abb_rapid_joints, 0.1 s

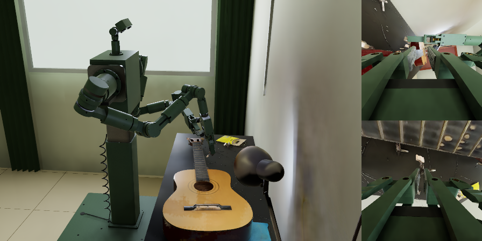R joints 148 -119 56 56 15 -102 32, 509 -57 99, 20 17 -96, -30 95 11, 9. L joints -81 -118 88 -115 -54 83 -1, 425 64 157, 37 -92 -11, -17 -18 97, 27. Camera 522 -1773 891, -10 93 -34, 99 11 0
T_ROB_R: MoveAbsJ [148.3,-118.8,55.8,56.3,15.1,-101.5,32.0], vmax, fine, tool0;
T_ROB_R: g_MoveTo 9.0;
T_ROB_L: MoveAbsJ [-81.2,-117.9,87.8,-115.3,-54.1,83.3,-0.5], vmax, fine, tool0;
T_ROB_L: g_MoveTo 27.0;

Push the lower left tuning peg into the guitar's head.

T_ROB_R: MoveAbsJ [142.7,-114.8,61.1,68.7,18.4,-100.9,41.4], vmax, fine, tool0;
T_ROB_R: g_MoveTo 0.0;
T_ROB_L: g_MoveTo 28.5;
